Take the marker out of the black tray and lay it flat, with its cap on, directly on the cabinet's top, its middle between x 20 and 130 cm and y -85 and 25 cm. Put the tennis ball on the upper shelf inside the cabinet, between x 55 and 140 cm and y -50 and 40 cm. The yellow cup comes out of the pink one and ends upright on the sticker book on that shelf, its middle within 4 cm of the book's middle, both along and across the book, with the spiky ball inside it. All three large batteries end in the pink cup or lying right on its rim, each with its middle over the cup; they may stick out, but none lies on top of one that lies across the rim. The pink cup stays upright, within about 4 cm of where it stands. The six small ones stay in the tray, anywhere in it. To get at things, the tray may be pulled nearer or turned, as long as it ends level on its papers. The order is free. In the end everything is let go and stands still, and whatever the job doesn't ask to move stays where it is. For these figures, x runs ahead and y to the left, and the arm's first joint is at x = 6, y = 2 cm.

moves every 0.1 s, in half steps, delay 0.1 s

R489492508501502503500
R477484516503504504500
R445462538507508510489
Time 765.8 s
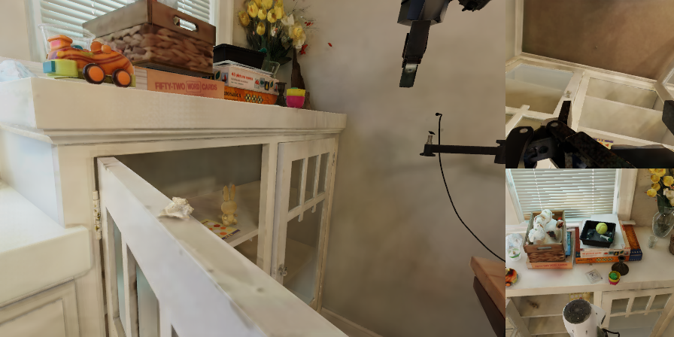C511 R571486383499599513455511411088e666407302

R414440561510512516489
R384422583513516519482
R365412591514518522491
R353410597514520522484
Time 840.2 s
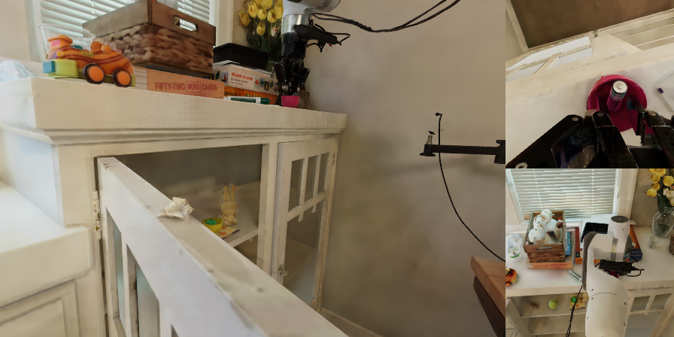C511 R526486462500600500421500439026e599427367

R500424500
R497382501513500510500
R492352503524500520500
R488332501536500528500
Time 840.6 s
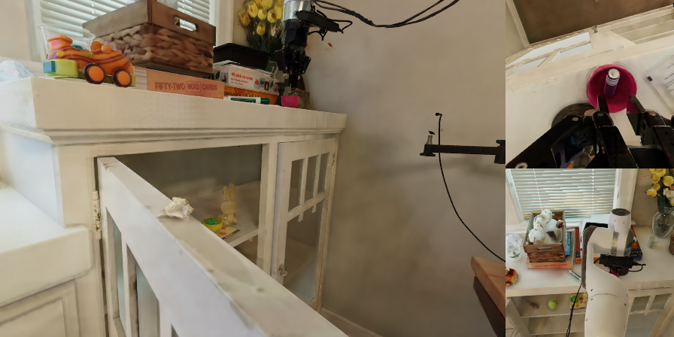C511 R525473463496600505421500439026e600425365

R484318497542500533500
R464340501546498533500
R449370505549496532500
R411422525553496529500
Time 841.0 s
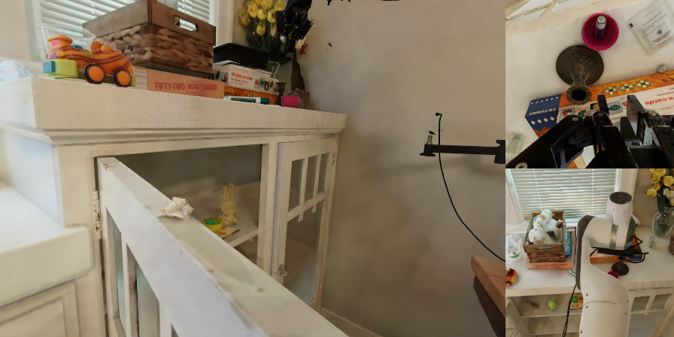C511 R518445466479593528421501439026e604418359

R381464542554494525500
R365500554552494522500
R358520564548494520500
R378538571535496514500
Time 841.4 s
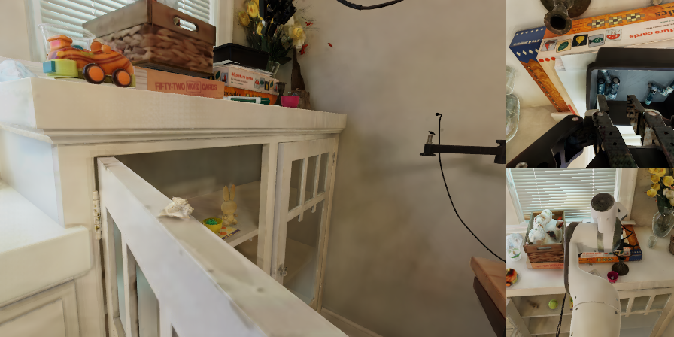C511 R499439473467579551422507438026e601418356

R402548578524496509500
R432536570514498507500
R453520562511500505500
R472502542507500503500
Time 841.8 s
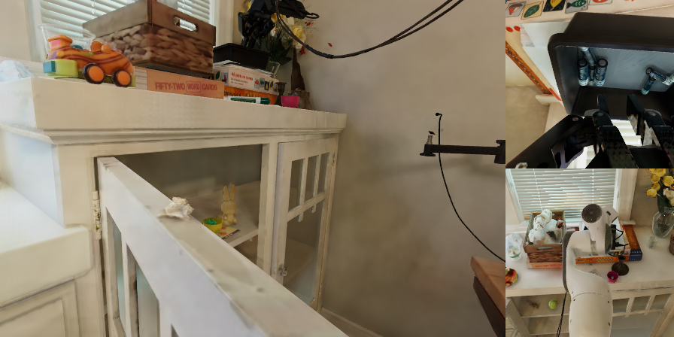C511 R487448481464574556423510437026e594426361

R483490527507500503500
R493486514
R498488508
R502490505
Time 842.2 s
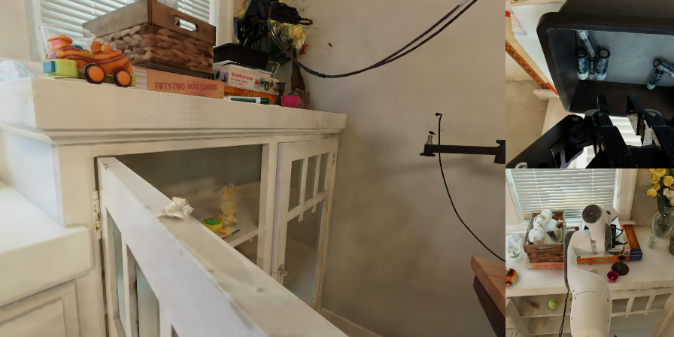C511 R485447484463573558422510438026e591431364

R502494505
R502498505
R501500503
R501502503
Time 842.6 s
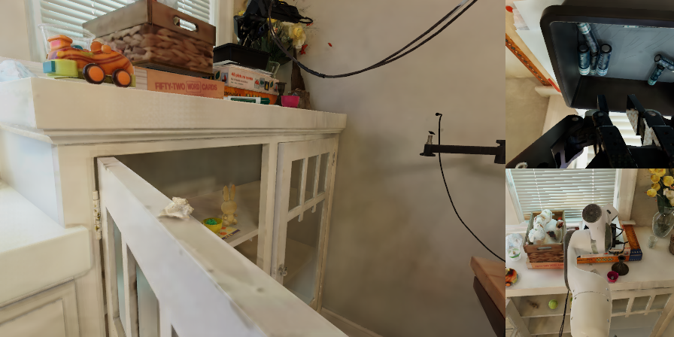C511 R485446484463572559422511438026e591431364

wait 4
R499526511498502499500
R498550519496506498500
R497552521496506498500
R496552518
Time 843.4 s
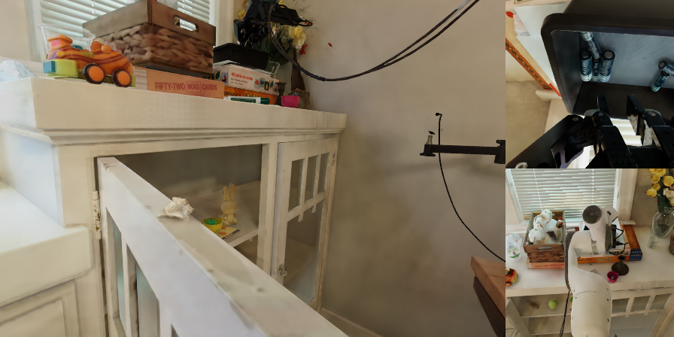C511 R486451486465574558422511439026e591432365

R493544514
R496530509
R498524504
R498518499
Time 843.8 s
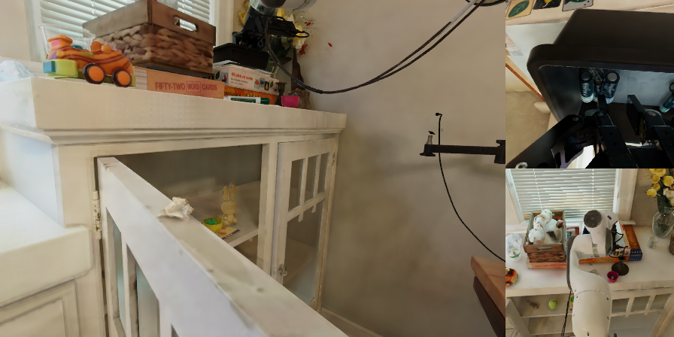C511 R485457488466574558421511439026e589435366

R498516495
R494510489
R490508484497502505500
R483504479497502505500
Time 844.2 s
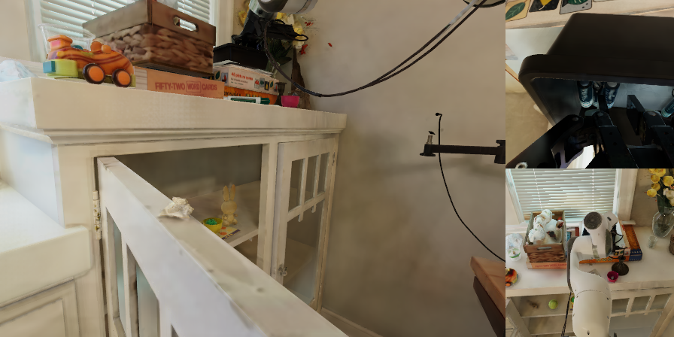C511 R484459488465574558421511439026e589435366

R482504478495502506500
R485506480496500505500
R493508486495500506500
R502510492492500507500
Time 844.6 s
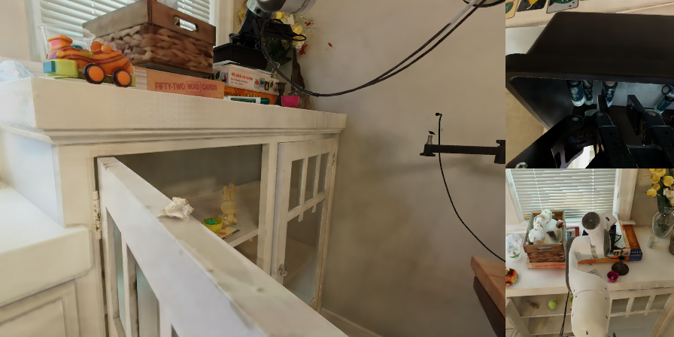C511 R482458487465573558421510440026e589435366

R504510495492500507500
R503512495492500507500
R500514491495500506500
R497514488495498506500
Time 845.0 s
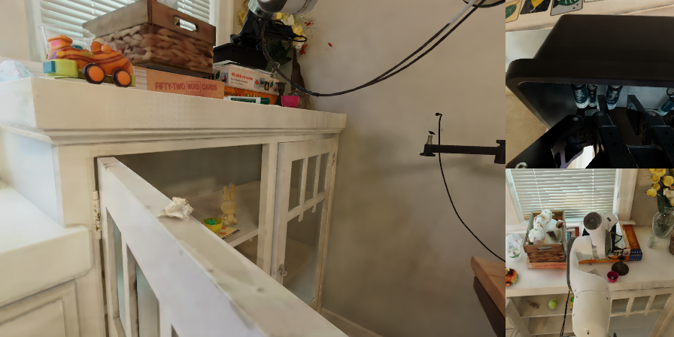C511 R483459488465573558420509440026e589435366

R495512487495498506500
R496510485493498506500
R498506486493500506500
R498506486493500506500
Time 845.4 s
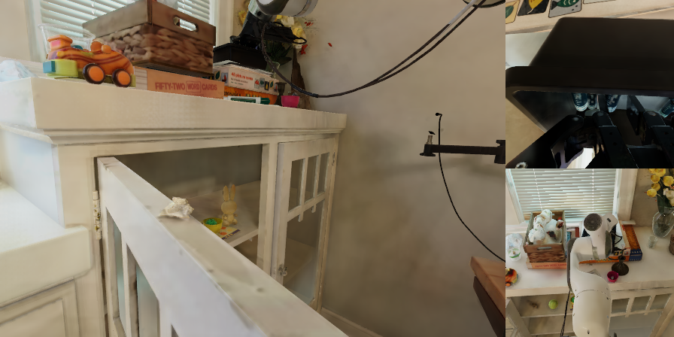C511 R483460488464573558420508440026e589435366

R500506487494500504500
R500504487496500505500
R502502490
R504498491
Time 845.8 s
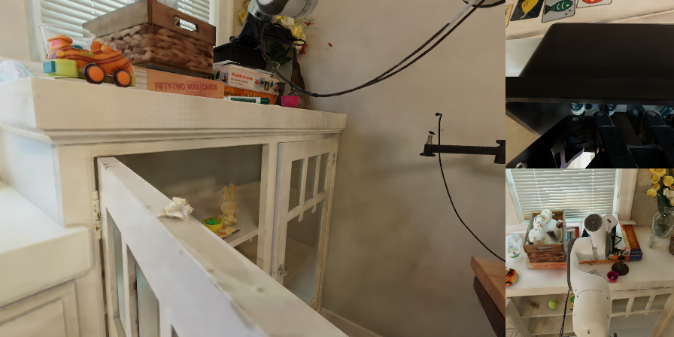C511 R482461487462573557420506440026e590435366

R506498492
R505498494
R502498496
hold
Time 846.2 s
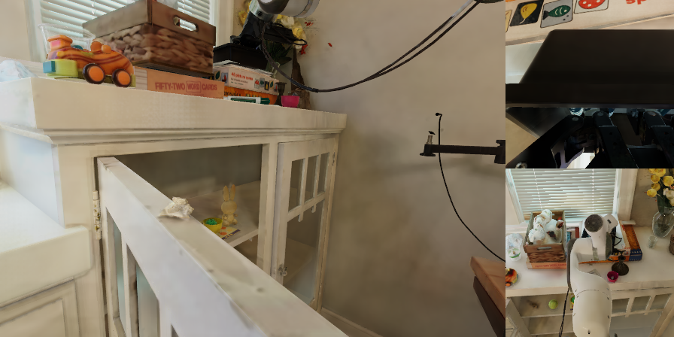C511 R483461486462574556420505440026e590433366

hold
hold
hold
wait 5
R498500504501500498474
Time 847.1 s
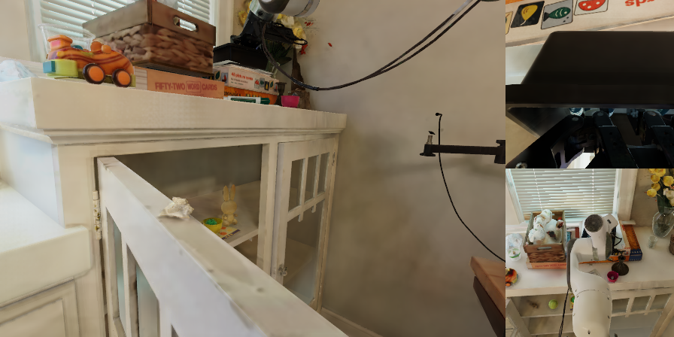C511 R483461485462574556420505440026e591433365

R498500504501500498474
R498500504501500498477
R498500504501500498486
R498500504501500498486
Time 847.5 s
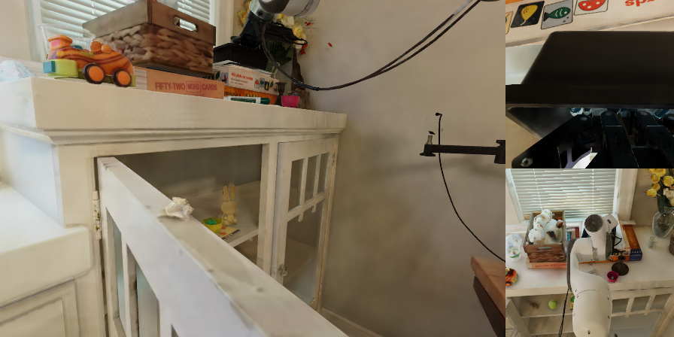C511 R483461485462574556420505440014e591433365

R498500504501500498486
hold
hold
hold
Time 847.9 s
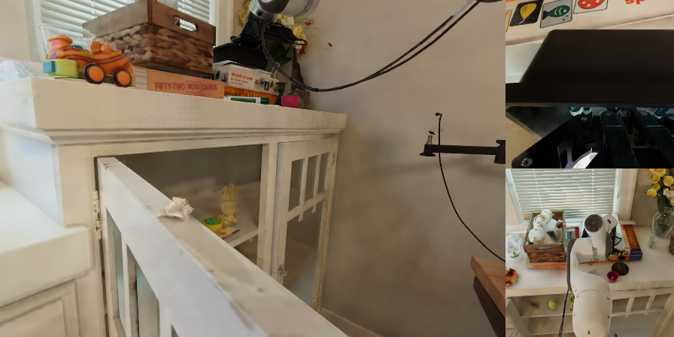C511 R483461486462574556420505440014e590433366

R502486501
R504472500
R508436493500500504490
R513406486500498509490
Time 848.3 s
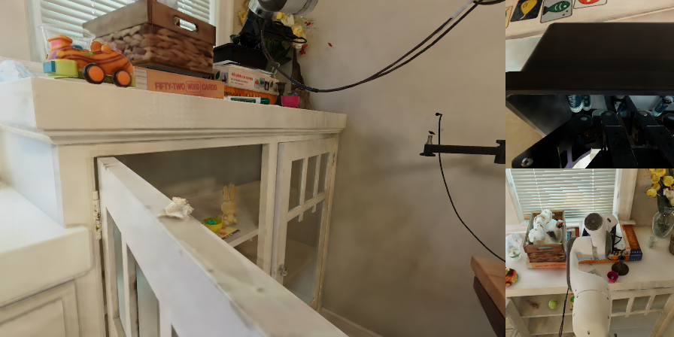C511 R483457486462573556420505440014e590433366

R527400475495498506490
R541404464489498504490
R575432444477498493490
R600458428466496484490
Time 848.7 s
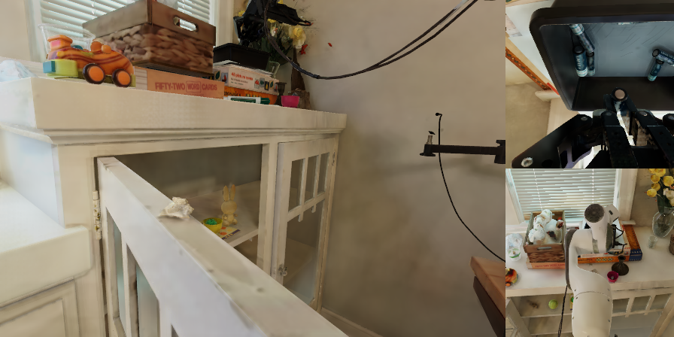C511 R487444484462574556419503442014e592431364

R628480410456494475490
R645490398450494470490
R644504395449494467490
R640514395447492466490
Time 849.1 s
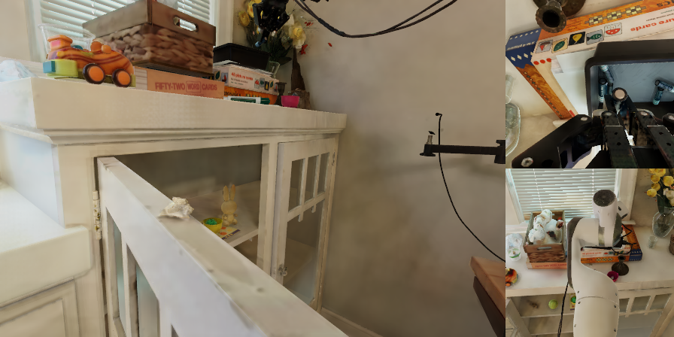C511 R507442473476589538418502442014e597425362

R610548412450492470490
R583578431453492473490
R550618455458494476490
R526646472461494480490
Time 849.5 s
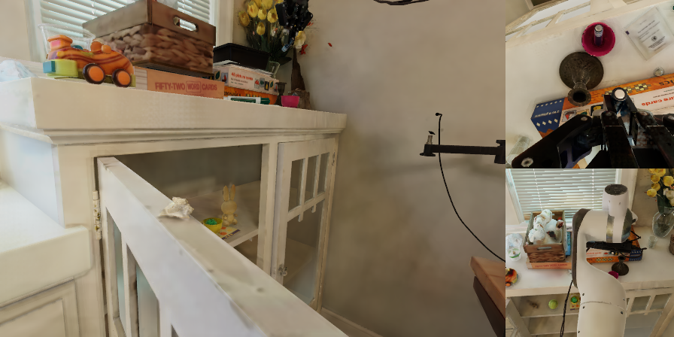C511 R524450461492599515419503441014e599424363

R509646486469494486490
R501634494476494491490
R499596493484496497490
R499562488490496502490
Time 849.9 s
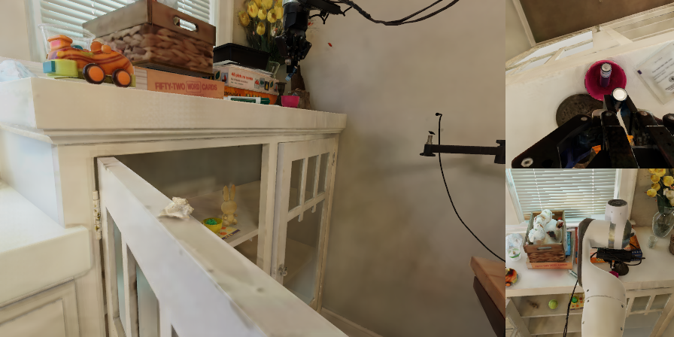C511 R525472461502600503420503441014e597429367

R499526488495496506490
R497506488497496507490
R498496486497496507490
R500494485497496507490
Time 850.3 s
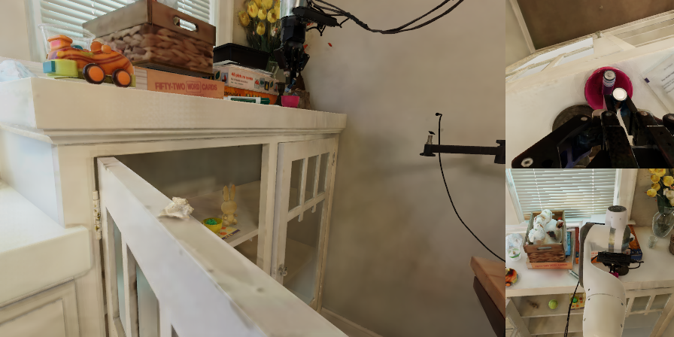C511 R525476461503600502420503441014e596431368

R500494485497496507490
R500494485497496507490
R502498486497496505490
R505508485
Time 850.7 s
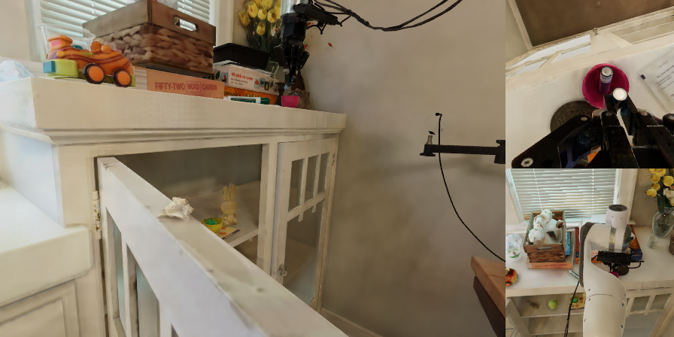C511 R524473461499600503420501440014e597429367

R506520487
R505526489
R503526495
R502518501
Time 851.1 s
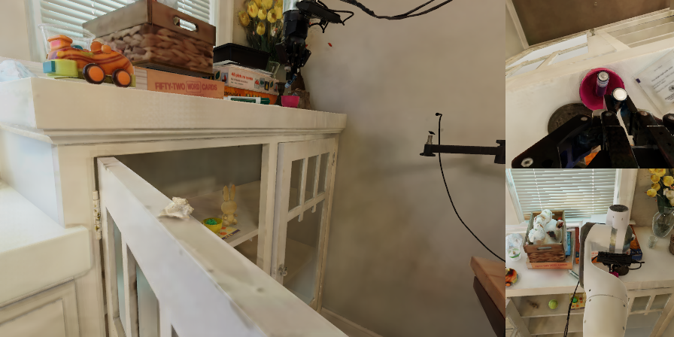C511 R525474459499600501421500439014e599427366

R501506503
R500498504
R498494504
R498494504
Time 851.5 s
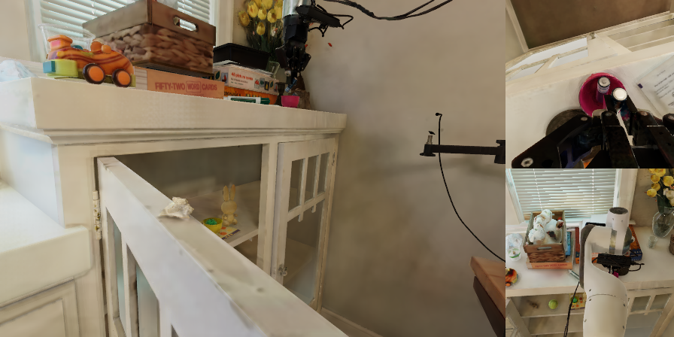C511 R525476459500600500421500439014e599426366

R498494504
R498496504
R498496504
R498498504
hold
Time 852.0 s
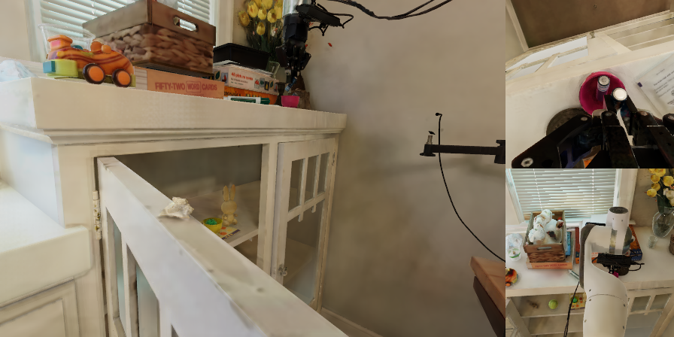C511 R525475459499600501421500439014e599426366

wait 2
R499504502
R499504502
R499520502
R498534504
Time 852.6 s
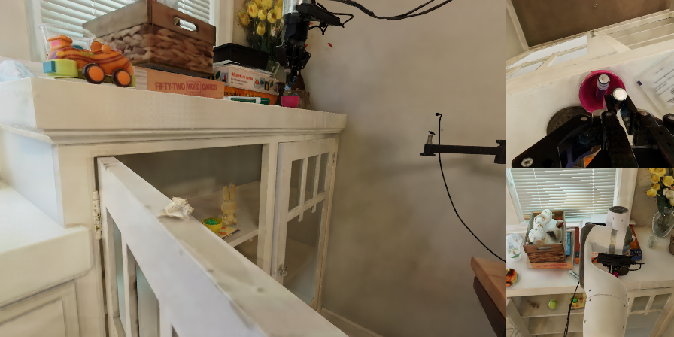C511 R525475459499600501421500439013e599427366

R498540504
R498544504
R499536502
R503526499
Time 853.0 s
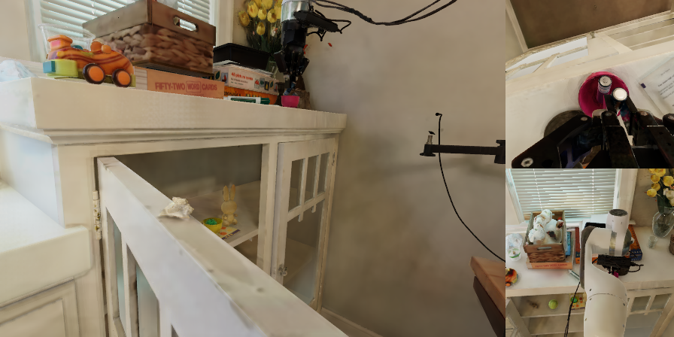C511 R524480460500600500421500439013e598427366

R504514497
R504508497
R504504497
R504502497
